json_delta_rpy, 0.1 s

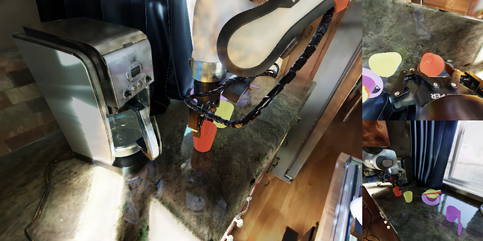R 478 163 80, -2 1 -100, -17 99 1, 88. Camera 242 518 426, 55 -58 -60, -73 -68 0

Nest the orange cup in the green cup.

{"arm": {"position": {"x": 1.0, "y": 1.1, "z": 1.7}, "rotation": {"roll": -0.1, "pitch": 0.8, "yaw": 0.2}}}
